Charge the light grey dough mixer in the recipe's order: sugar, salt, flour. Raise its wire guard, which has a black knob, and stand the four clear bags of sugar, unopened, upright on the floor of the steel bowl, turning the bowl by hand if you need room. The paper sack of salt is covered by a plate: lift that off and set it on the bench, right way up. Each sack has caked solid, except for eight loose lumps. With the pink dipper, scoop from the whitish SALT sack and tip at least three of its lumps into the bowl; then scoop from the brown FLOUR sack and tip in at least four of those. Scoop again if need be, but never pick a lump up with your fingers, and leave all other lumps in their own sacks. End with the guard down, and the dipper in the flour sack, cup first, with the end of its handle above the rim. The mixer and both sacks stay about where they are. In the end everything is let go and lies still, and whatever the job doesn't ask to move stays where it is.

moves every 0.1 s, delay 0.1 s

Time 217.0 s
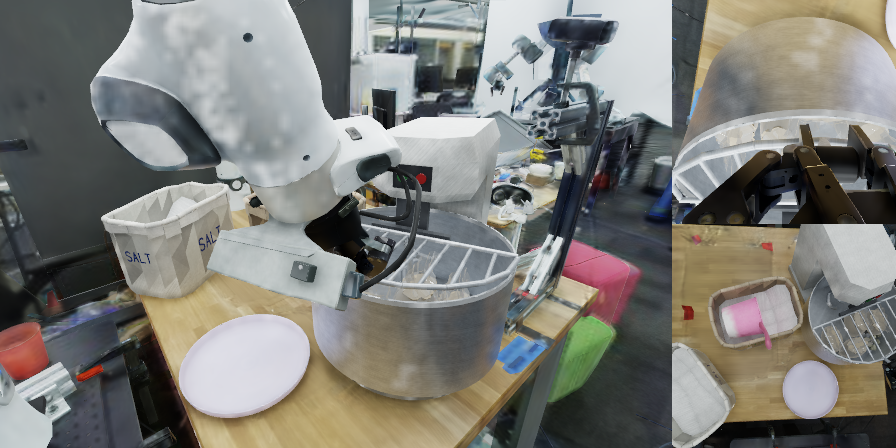C524 R503564340525587543413500550032e387448303

R500523497497503502490
R500523497497502502490
R500522497497502502490
R500522497497502502490
R500522497497503502490
R500522497497503502490
R500522497497503502490
R500522497497503502490
R500522497497503502490
R500522497497503502490
R500522497497503502490
R500500500500500500490
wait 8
R500508499501500499490
R499515499503500498490
R499520498504500498490
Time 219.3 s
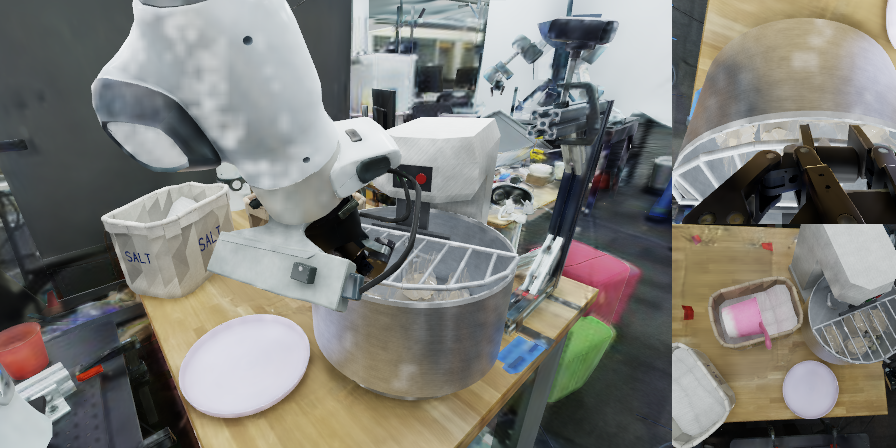C524 R503564340526586544413500550032e387448304

R499524498503501498490
R498527497
R498527497500501500490
R498528497
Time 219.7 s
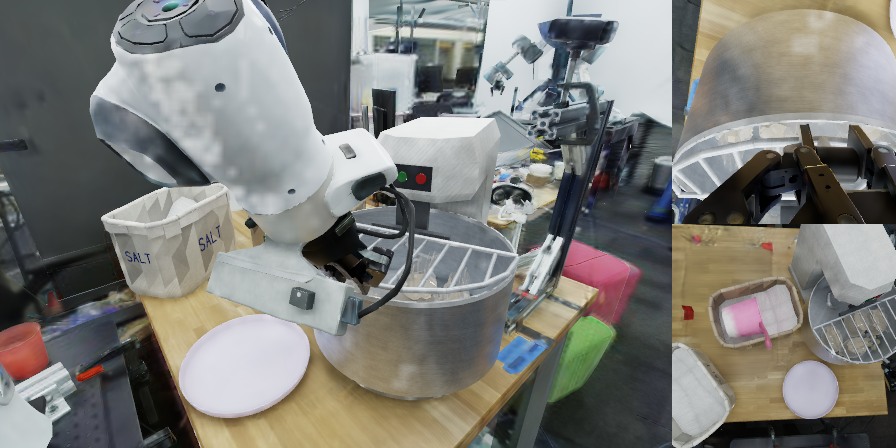C524 R503566340528583549413500549032e388449303

R498529497499501501490
R498530497
R498529497498501501490
R498527497497501502490
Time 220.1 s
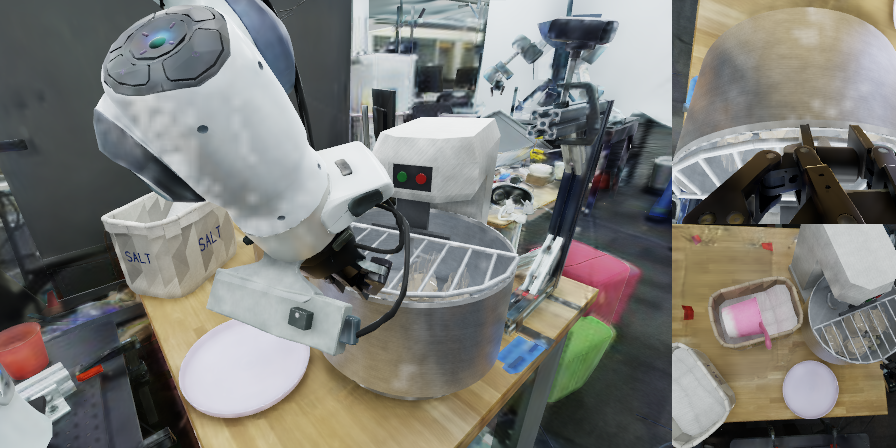C524 R503568340529580552413500549032e390449304

R498524497496501502490
R498522497496501503490
R498521497496502503490
R498521497496502503490
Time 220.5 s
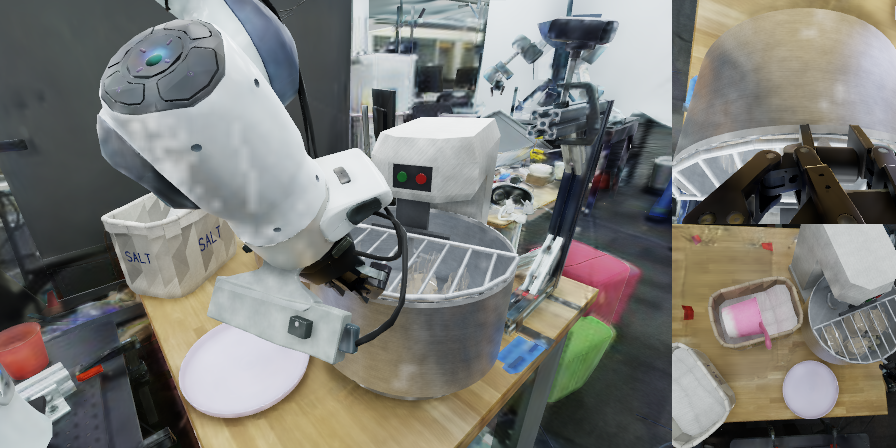C524 R503569340530580552413501549032e390449305

R498521497496502503490
R498521497496502503490
R498521497496502503490
R498521497496502503490
R498521497496502503490
R498521497496502503490
R498521497496502503490
R498521497496502503490
R500500500500500500490
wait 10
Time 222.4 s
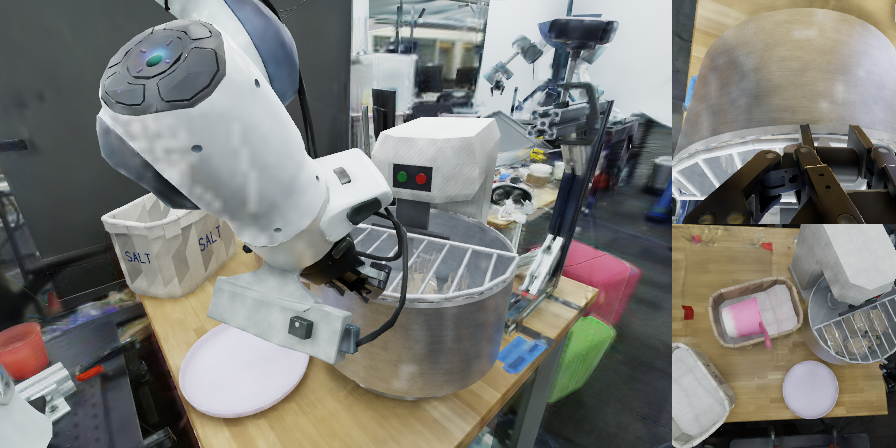C524 R503569340530580552413501549032e390449304

R500500500500500500528
R500500500500500500528
R500500500500500500528
R501500499500501500520
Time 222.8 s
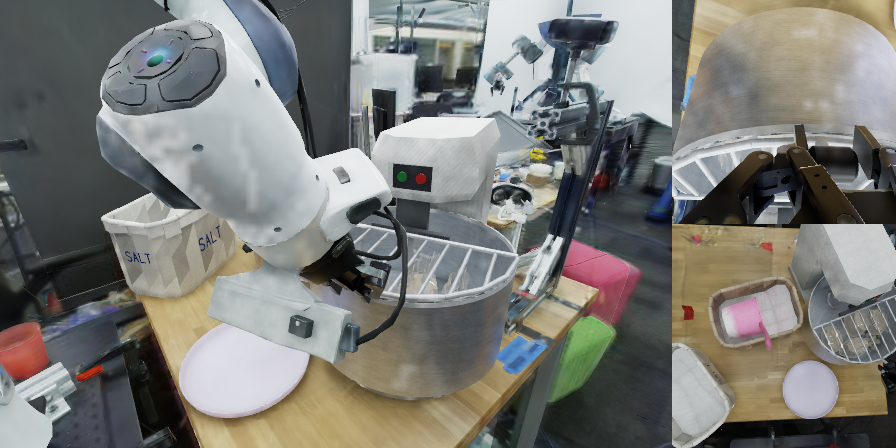C524 R503569341529580553412501548044e390449304

R502500497500501500511
R502501496
R502501497
R502501497
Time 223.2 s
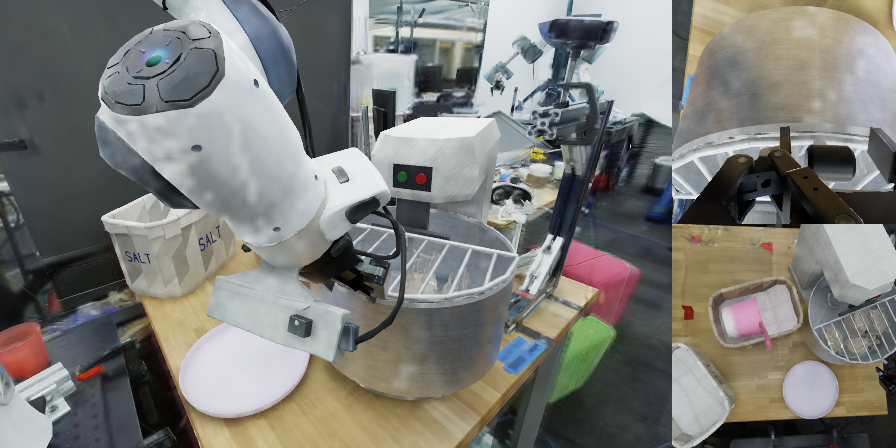C524 R503569341529580553412500548060e390449304

R502501498
R502501499
R502501499
R502500499
R502500499
R498490492
R494479485
R490467480
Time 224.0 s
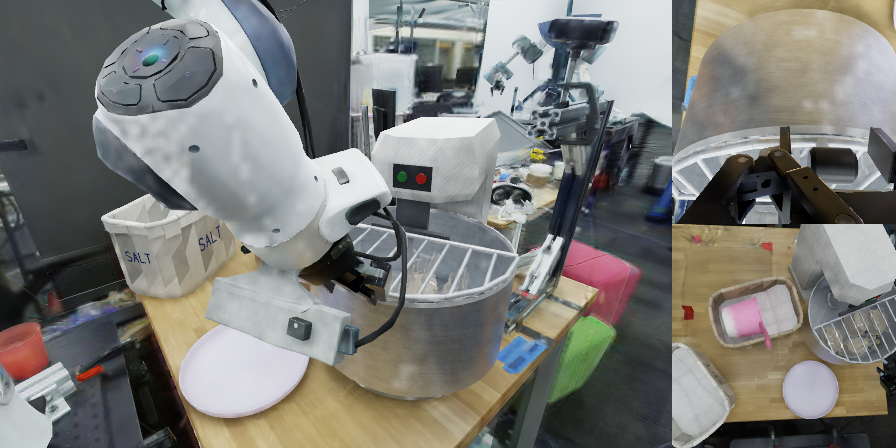C524 R503569339529580552412501548060e389449303

R485457480
R479448480
R475444479
R473441478
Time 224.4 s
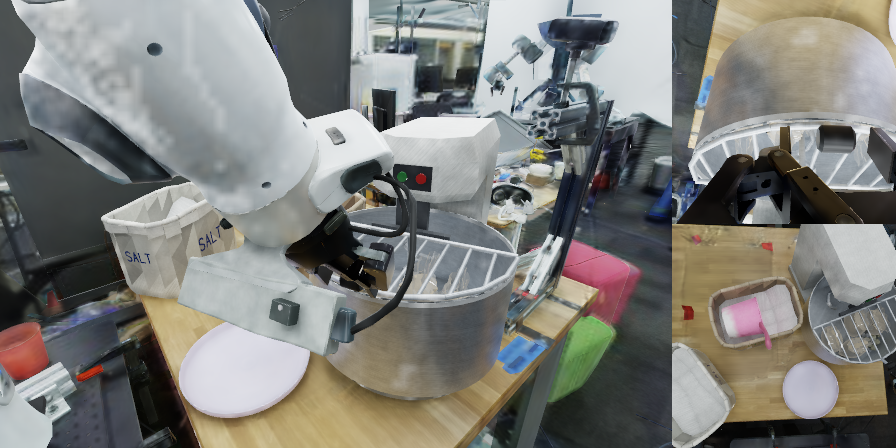C524 R501558331529581551412501548060e379450297

R473440478
R478457486
R485474495
R491490501
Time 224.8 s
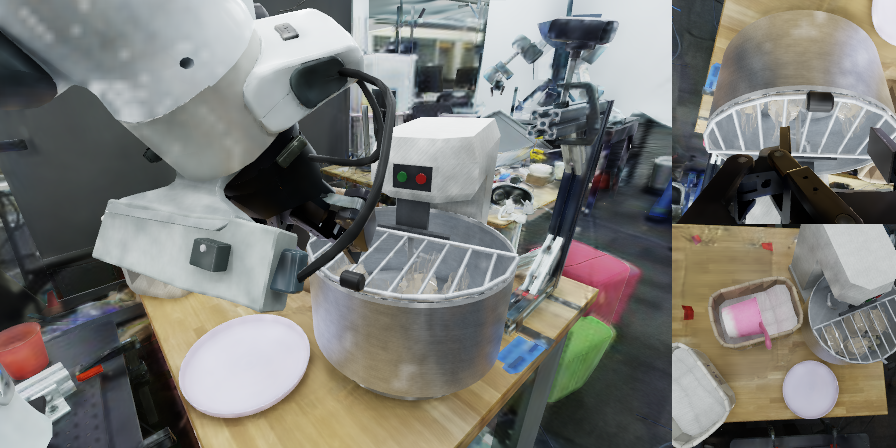C524 R496543324531579553413501548060e364452292

R493500504
R494503504498501502500
R495503503498501502500
R496501502
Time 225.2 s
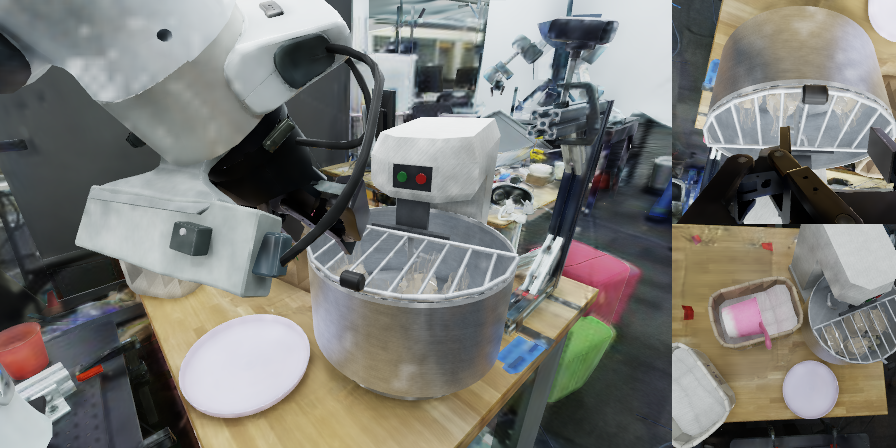C524 R495541325530579553413501548060e362453291

R498500500
hold
hold
hold
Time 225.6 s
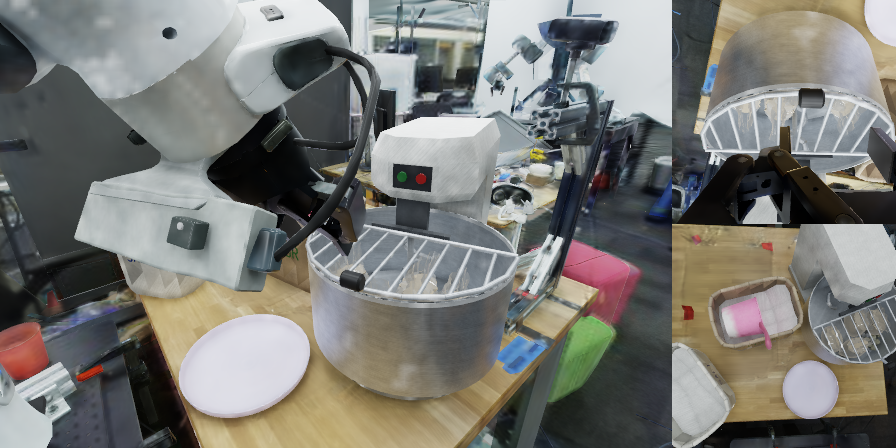C524 R494542325530580552413501549060e361453292

hold
hold
hold
hold
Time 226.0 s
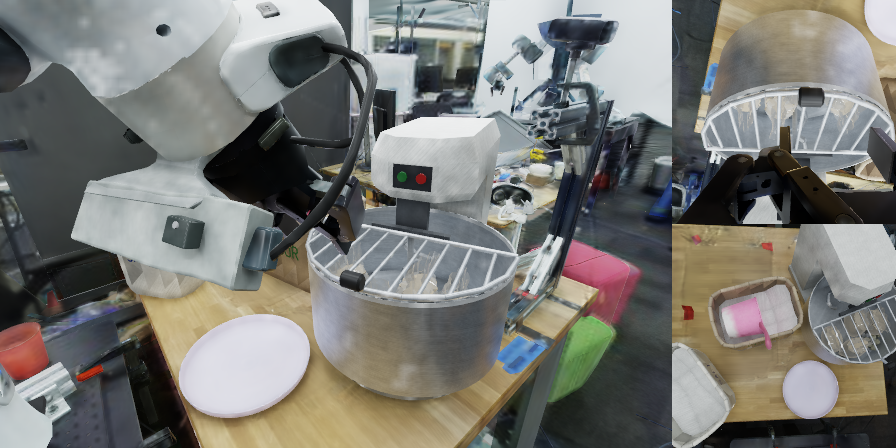C524 R494541325530580552413501549060e361453291

hold
hold
hold
hold
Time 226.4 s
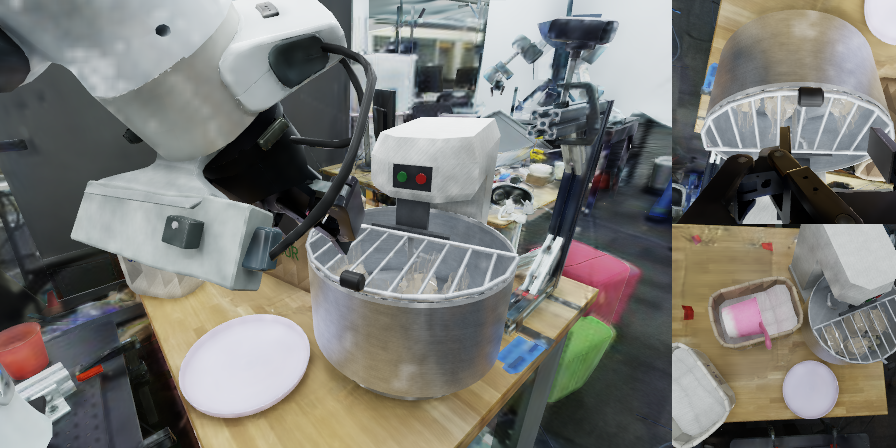C524 R494541325530580552413501549060e361453291

hold
hold
hold
hold
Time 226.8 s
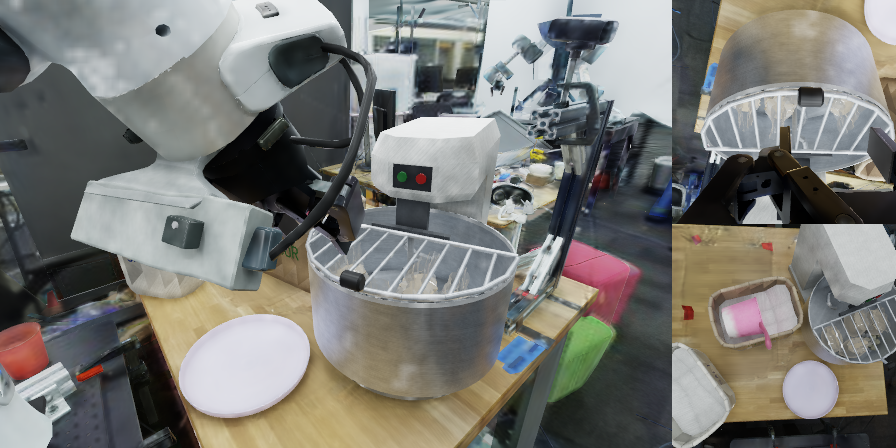C524 R494541325530580552413501549060e361453291

hold
hold
hold
hold
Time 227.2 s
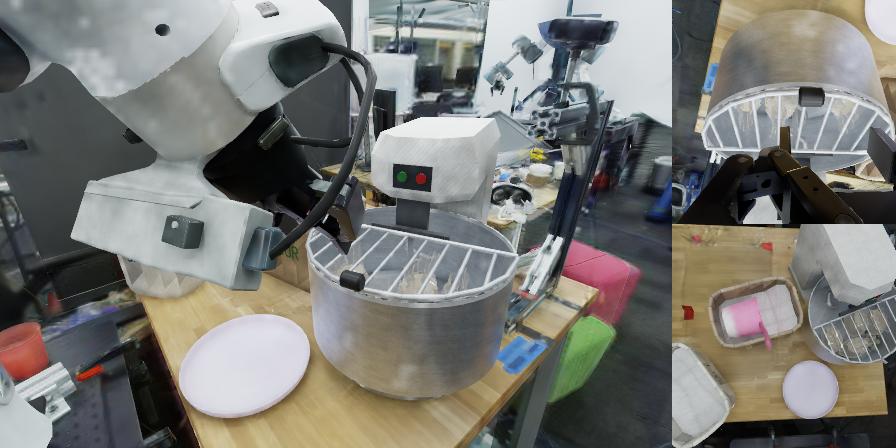C524 R494541325530580552413501549060e361453291

done
